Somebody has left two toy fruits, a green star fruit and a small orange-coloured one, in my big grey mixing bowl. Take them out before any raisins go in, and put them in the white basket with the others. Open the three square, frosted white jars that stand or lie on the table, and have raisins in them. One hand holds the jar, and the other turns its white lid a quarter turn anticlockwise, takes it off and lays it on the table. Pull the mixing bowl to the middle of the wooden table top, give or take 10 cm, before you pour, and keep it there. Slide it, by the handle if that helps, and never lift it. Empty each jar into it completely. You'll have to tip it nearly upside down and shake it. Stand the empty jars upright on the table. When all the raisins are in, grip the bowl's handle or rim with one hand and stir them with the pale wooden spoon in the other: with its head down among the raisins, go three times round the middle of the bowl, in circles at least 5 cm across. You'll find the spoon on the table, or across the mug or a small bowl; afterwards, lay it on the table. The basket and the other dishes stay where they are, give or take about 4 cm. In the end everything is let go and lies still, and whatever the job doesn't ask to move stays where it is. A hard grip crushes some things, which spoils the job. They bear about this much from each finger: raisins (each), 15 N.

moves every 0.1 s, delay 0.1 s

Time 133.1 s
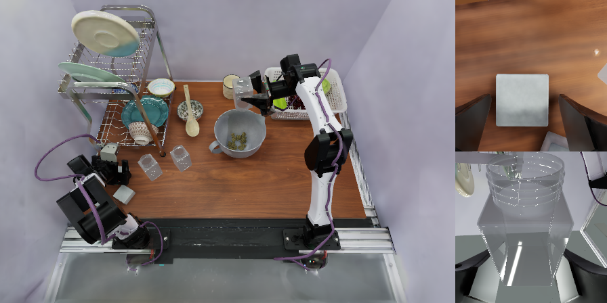C561 R510652388403515483519511402056 L392737355509569571599501487079

R501505500488499501490
R501505500488499501490
R501504499489499502490
R501501498491499502490
R501497497494499501490
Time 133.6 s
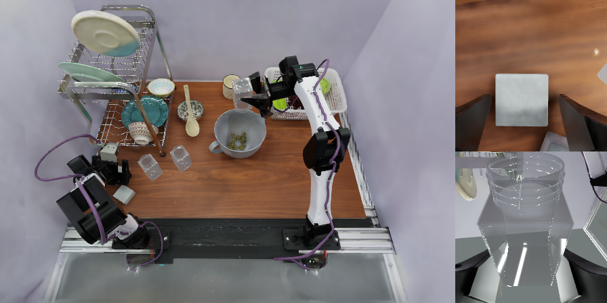C561 R509654389403514481520506402056 L392737355509570571599501487079

R501497497495500501490
hold
hold
R501498498
R501493498
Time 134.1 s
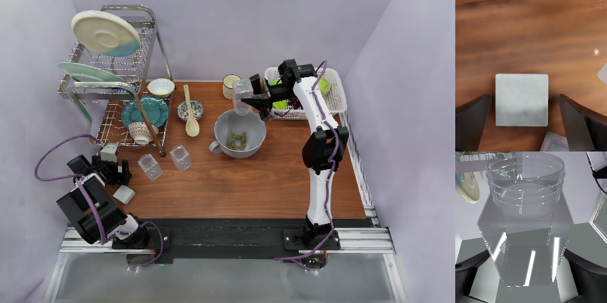C561 R510655388403512480520499402056 L392737355509570571599501487079

R501493497503500500490
R500493497503500500490
R500494497
R500494497
R500496498
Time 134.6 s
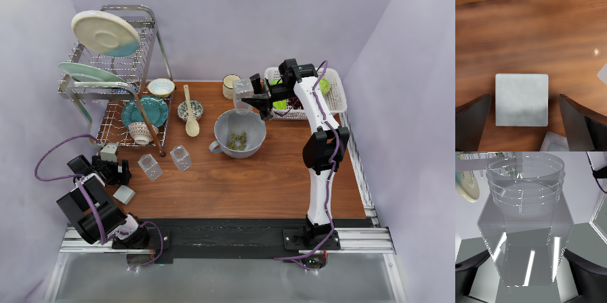C561 R510654388403512480520500402056 L392737355509570571599501487079

hold
R499502501
R499502501
R500502501
R500502501
R499502501
R499504501
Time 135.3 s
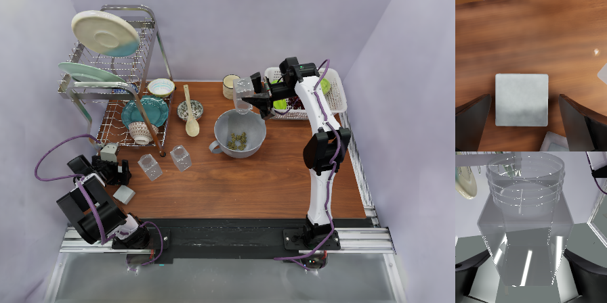C561 R510652388403512481520502402056 L392737355509570571599501487079

R500504501
R500504502
R496510492507500498490 L498488501
R492515482515501496490 L497476503
R489520473523501494490 L496463504501499499500
R487512470531502493490 L493451508504498499500
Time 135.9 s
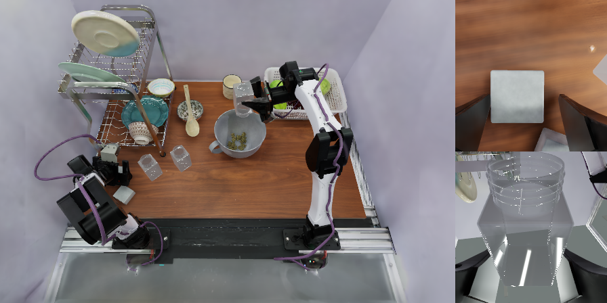C561 R510657385403514481519503402056 L393736354510571570599498487079

R484508472536502494490 L496449505505497497500
R483515476535502494490 L501453500504497493500
R484521480533503494490 L507455496503496490500
R484524482533504493490 L509455494503495489500
R484524480533504494490 L513455493504494489500
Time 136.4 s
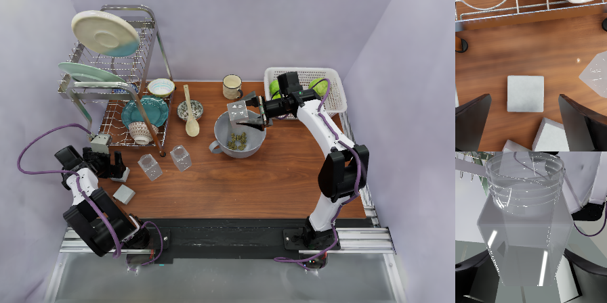C561 R506661371404525487521535409056 L392720356510568572599498488079

R484522479535504494490 L516457492505494489500
R484520479536503495490 L519460491505494490500
R485521480537504495490 L522462491505494491500
R485523481537504496490 L526464492505494493500
R485524481537504496490 L531466494505494495500
